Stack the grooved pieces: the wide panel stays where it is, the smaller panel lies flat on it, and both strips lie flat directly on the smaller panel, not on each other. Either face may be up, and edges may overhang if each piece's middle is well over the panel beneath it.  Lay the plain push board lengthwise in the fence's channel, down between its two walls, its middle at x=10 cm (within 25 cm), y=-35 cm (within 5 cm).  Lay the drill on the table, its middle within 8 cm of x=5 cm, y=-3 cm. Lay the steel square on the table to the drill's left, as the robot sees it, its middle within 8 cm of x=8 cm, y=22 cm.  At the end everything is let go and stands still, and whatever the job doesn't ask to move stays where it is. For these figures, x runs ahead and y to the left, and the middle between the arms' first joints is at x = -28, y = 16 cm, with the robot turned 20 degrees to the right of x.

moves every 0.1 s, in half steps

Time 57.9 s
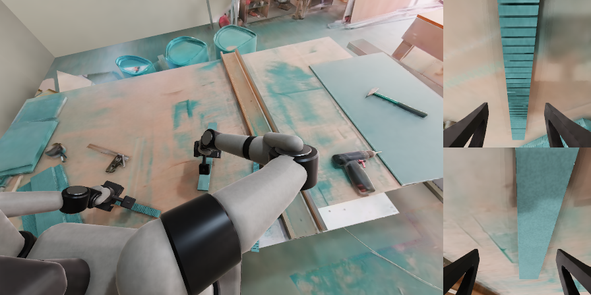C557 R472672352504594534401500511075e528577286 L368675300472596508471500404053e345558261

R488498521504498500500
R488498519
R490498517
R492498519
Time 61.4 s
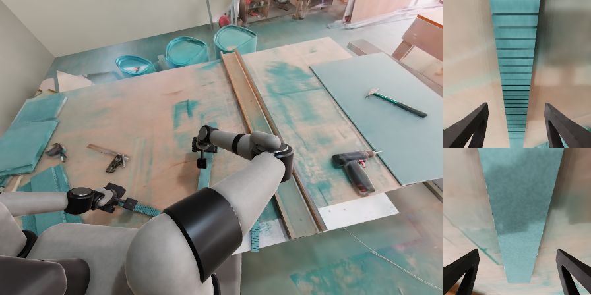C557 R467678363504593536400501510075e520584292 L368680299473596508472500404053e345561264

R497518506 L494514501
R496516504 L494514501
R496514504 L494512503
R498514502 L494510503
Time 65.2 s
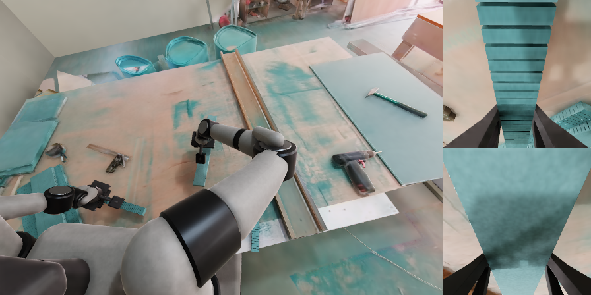C557 R468671365502593536401497514050e521581292 L357672299471595509472500404028e345553252

R532482501498518504490 L480478502500506500490
R528482497498516504490 L478480500
R524478502500516504490 L472478503502504502490
R524482504500518504490e521500484 L474484502502506500490
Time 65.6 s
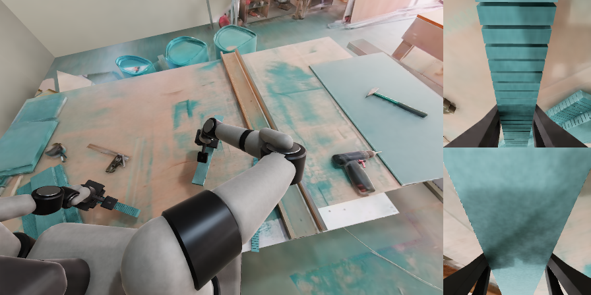C557 R473669365503594535403494524050e524580289 L353669299472596509468500405028e345550246

R524488504500518504490e519504486 L472490501500508500490
R524494500501518506490 L470492503500508502490
R526498496498516504490 L470490505502508502490
R526494500498516504490 L474490506502508500490
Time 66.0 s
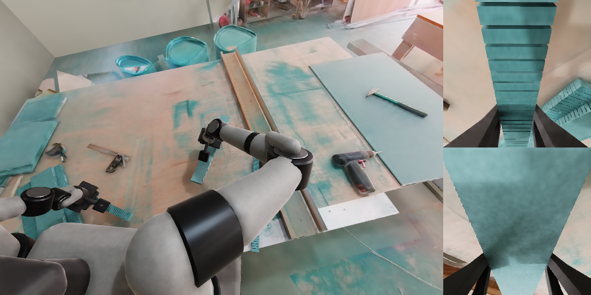C557 R477670365503594534407490535050e527581287 L347669297473596509464498407028e346549242

R522490502501518506490 L472492507502508500490
R522490502501518506490 L473492511504508500490
R522492500499516506490 L473492509502510500490
R522492500499518506490 L470492507502510502490
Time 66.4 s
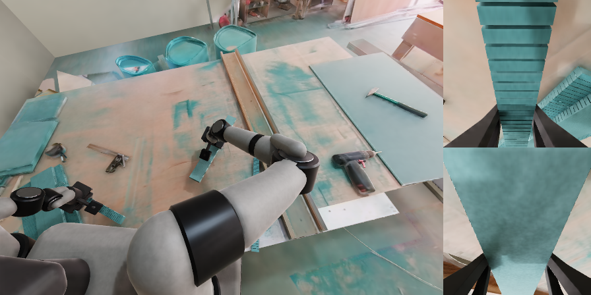C557 R481669365502594534412486545050e529581285 L341668297474596511458499409028e346548240

R520490500500518504490 L473492509504508502490
R520490500500516504490 L474494506502508500490
R520492500499516506490 L473494509502510500490
R522492502499518506490 L470494507502510502490
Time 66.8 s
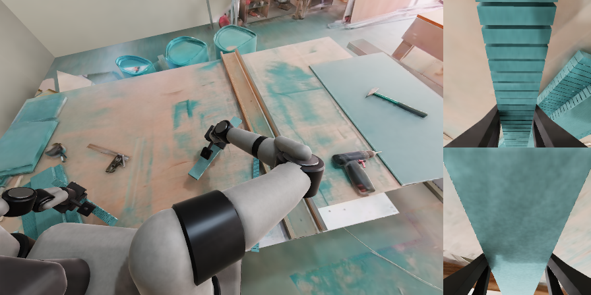C557 R484669365503594533418483555050e531581284 L335668298474596513453499412028e346548240

R520492500501518506490 L472494505502508500490
R516492501501516506490 L474494504502508500490
R516492501499516506490 L474494504502510500490
R518490500501516506490 L474496502500510500490
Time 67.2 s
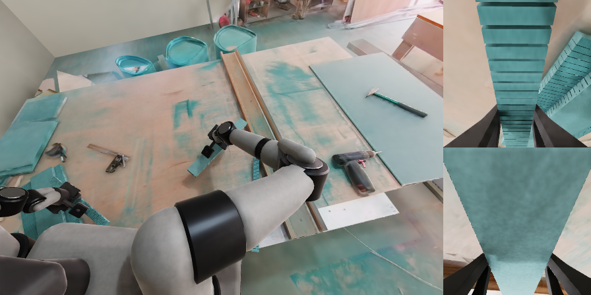C557 R487669365502594533425480563050e532581282 L329668298475596515448500414028e346548240

R518490500501516506490 L472496505500508500490
R518492500499516506490 L472498505500510500490
R516490503501516506490 L476498502500510500490
R516490503501516506490 L478500502500510500490
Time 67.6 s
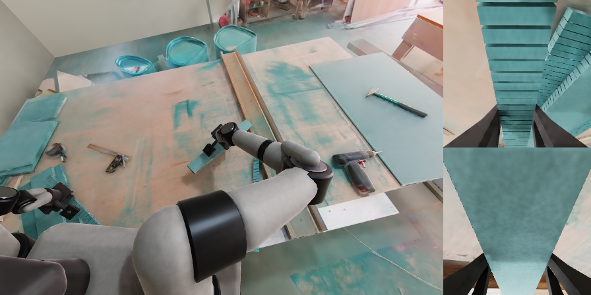C557 R491669365503595532433478571050e534582281 L323667298476596516444500417028e346548240

R514490501501516508490 L478498504502510500490
R516490501501518508490 L476498502500510500490
R516492501501516508490 L474500502500510500490
R514492501501516506490 L476500504500510500490
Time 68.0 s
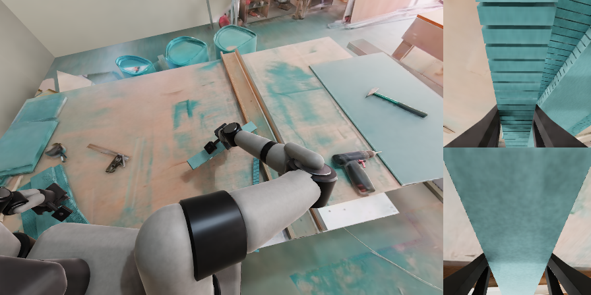C557 R494669365502595532443475578050e535582279 L317667298476596518440500420028e346548242

R514492501501516506490 L478500504500510500490
R512492499499516508490e511508489 L478498504500510500490
R514494501499516508490e511508487 L476498504500510500490
R518496496499516506490 L476500502500510500490
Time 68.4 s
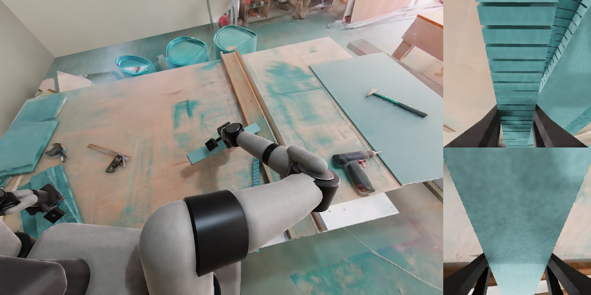C557 R496669366501595533453472583050e536583278 L311667298477595519435500424028e346549244

R518498494498516504490 L476500502500510500490
R516496495499516506490 L478500502500510500490
R514494497499516508490 L478500504500510500490
R514494499499516508490 L476500504500510500490
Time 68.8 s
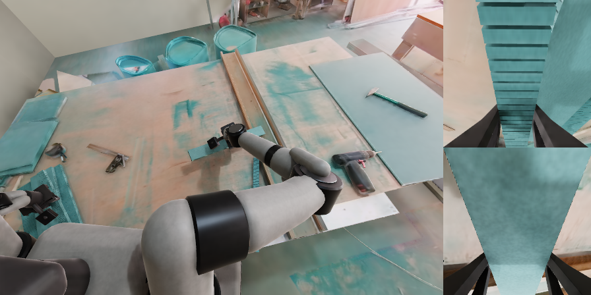C557 R499669365501595532463471588050e537584277 L305666298478595521431500428028e345550247

R514496499499516506490 L476500504498510500490
R514496497499516506490 L478502502498508498490
R512496495499516508490 L478502502500508498490
R514496497499516508490 L476502502500508500490
